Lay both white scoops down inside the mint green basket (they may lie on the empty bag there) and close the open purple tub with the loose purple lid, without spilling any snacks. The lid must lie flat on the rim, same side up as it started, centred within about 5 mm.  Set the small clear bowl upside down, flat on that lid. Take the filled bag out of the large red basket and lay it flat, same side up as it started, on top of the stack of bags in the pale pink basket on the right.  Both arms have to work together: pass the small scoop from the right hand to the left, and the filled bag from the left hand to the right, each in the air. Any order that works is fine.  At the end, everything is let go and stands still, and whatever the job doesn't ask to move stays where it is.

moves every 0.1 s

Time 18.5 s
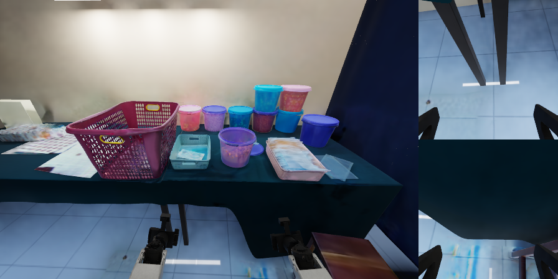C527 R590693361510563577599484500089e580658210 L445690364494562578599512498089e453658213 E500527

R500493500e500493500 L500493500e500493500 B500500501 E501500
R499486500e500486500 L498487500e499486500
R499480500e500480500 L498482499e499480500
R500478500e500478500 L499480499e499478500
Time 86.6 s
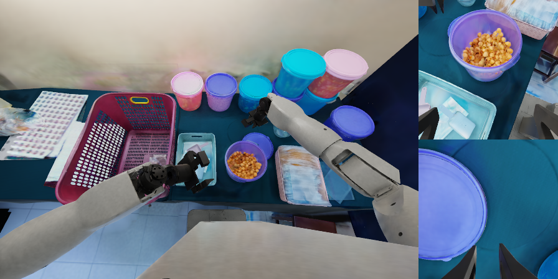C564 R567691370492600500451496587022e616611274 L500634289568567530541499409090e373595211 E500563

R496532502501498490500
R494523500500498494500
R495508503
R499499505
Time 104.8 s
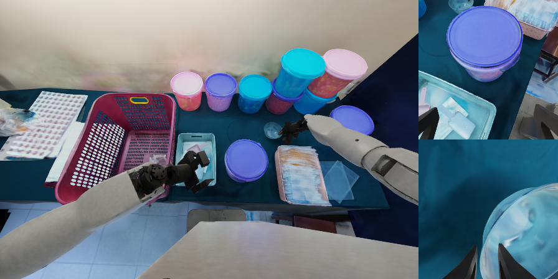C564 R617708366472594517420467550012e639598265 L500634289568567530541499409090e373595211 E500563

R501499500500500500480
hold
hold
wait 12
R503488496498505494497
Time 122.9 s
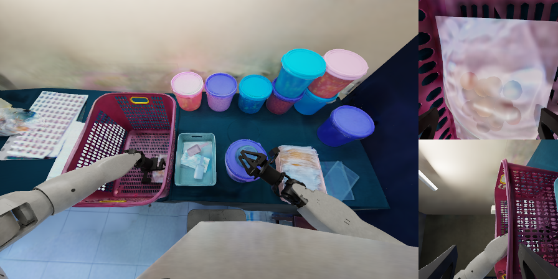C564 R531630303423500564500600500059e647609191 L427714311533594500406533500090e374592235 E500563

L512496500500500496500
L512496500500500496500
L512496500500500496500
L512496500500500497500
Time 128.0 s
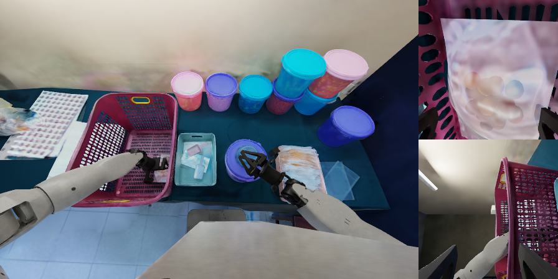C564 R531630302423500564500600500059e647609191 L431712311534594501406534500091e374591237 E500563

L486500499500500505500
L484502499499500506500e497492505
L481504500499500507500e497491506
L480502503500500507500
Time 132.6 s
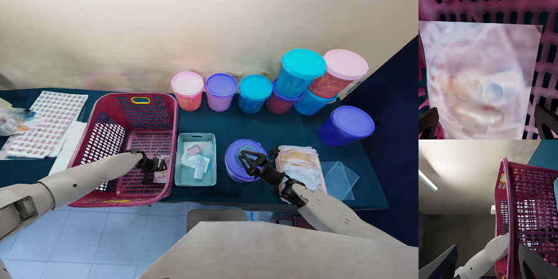C564 R531630302423500564500600500059e647609191 L426716310529596498404529499090e374590240 E500563

L511497504502500503500
L516497503
L517498501
L515499501
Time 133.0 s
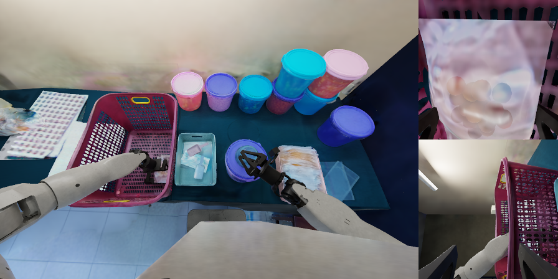C564 R531630302423500564500600500059e647609191 L428716310524597500403524500090e375591241 E500563

L514500501
L512498501
L512497500
L511493500500500496500e499494505
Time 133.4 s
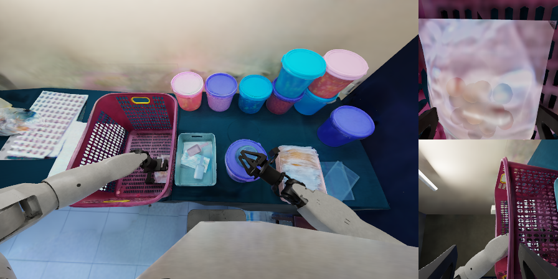C564 R531630302423500564500600500059e647609191 L429717310523597500403523500090e375591241 E500563

L510491500500500495500e497492504
L510487501500500493500
L510484503500499493500
L510484501500499490500
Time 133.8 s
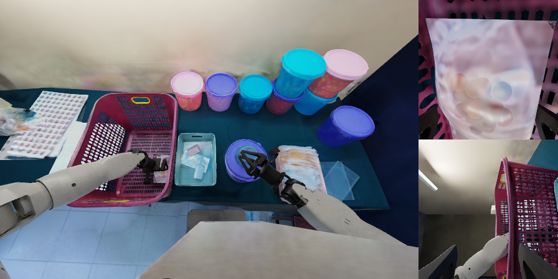C564 R531630302423500564500600500059e647609191 L429714310528596500404528500091e373588241 E500563

L509484500500500488500
L508481500500500483500
L507480500500500480500
L507479500500499478500
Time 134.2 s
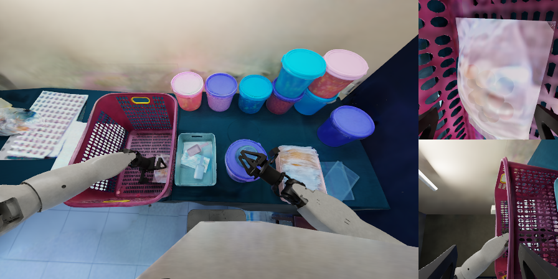C564 R531630302423500564500600500059e647609191 L429707310549587500413549500091e371584238 E500563

L506480500500499479500
L504488501500500488500
L498498501e500496504
hold
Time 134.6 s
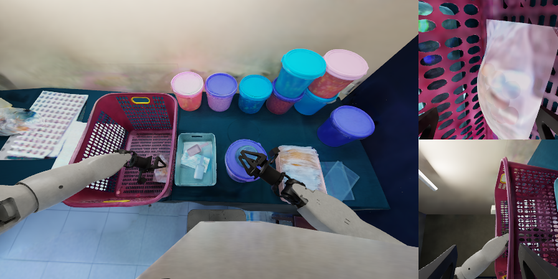C564 R531630302423500564500600500059e647609191 L431704309562579499421562499091e370583238 E500563

L501497503
L501495506
L502496504
hold
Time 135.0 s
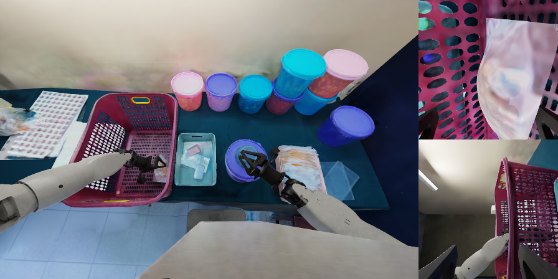C564 R531630302423500564500600500059e647609191 L431703310562579500421562500091e370583239 E500563

hold
hold
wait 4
L503499500500500495494
L505498500500500490494
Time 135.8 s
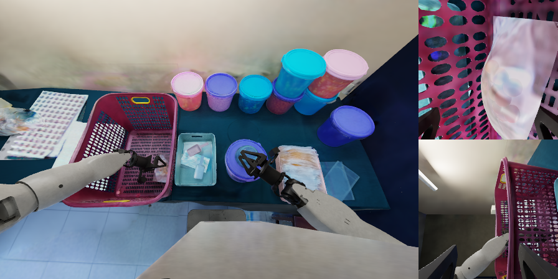C564 R531630302423500564500600500059e647609191 L433702311566575500425566499086e370583239 E500563

L505503500500500493488
L506506499500501497488
L508506498499501497488
L508506497499501498488
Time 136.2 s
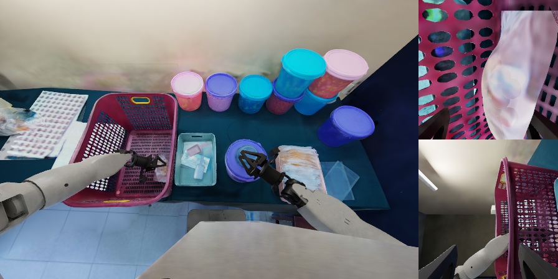C564 R531630302423500564500600500059e647609191 L435703312571571501429571499067e372586240 E500563

L507507498500500500488
L504507497500500500488
L502505497500500500488
L501502498500501500488
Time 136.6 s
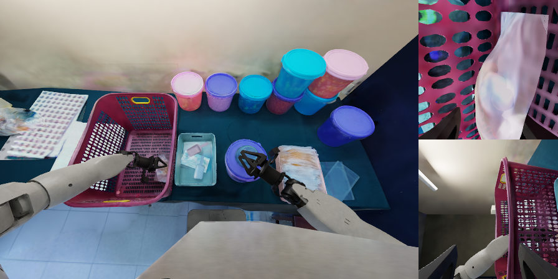C564 R531630302423500564500600500059e647609191 L436705311571571501429571499046e373587241 E500563

L501501499499501500488
L501500499499500500488
L502500498500500500488
L501500498500501500488
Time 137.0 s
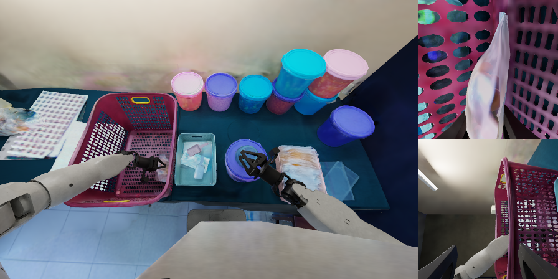C564 R531630302423500564500600500059e647609191 L436706311571571501429571499027e373587241 E500563

L500499499500500500488
L500499500500500500488
L500499500500500500488
L500499500500500500494
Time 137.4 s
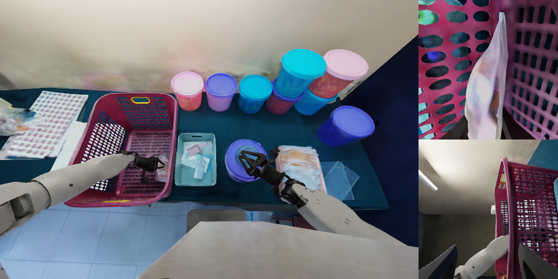C564 R531630302423500564500600500059e647609191 L436706311571571501429571499024e373587241 E500563

L500499499500500500494
L500499500500500500494
L500499500500500500504
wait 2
L496481503504499497500
L493464505509499494500
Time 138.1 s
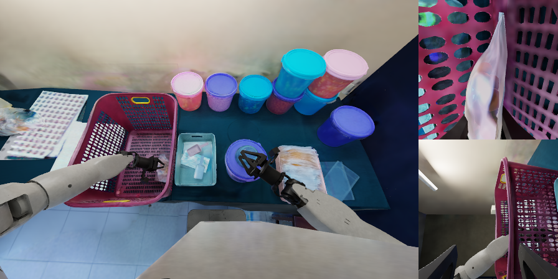C564 R531630302423500564500600500059e647609191 L436703311572569503431572502024e372585239 E500563

L487444507511499491500
L479437509511499493500
L472435510508500497500
L469436509506500500500
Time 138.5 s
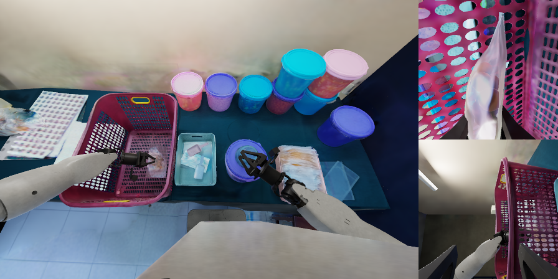C564 R531630302423500564500600500059e647609191 L429680313578561511438577510024e364572231 E500563

L472435508504500500500
L476434506503500499500
L487433503504496496500
L496432502505493492500
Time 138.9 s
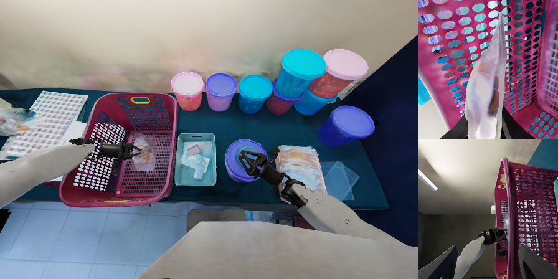C564 R531630302423500564500600500059e647609191 L423655315580557516441580512024e359557223 E500563

L511434497505490488500
L520438494505487486500
L531441492505486483500
L534444491505485482500
